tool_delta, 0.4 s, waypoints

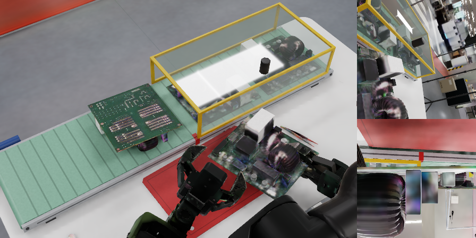R 263 1030 777, -78 3 63, -3 -100 2, 24. L 107 950 700, 46 23 86, 81 30 -51, 93. Camera 1128, 0 76 65, 100 0 0

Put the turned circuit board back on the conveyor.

R496503506496499500476 L516549526487482494500
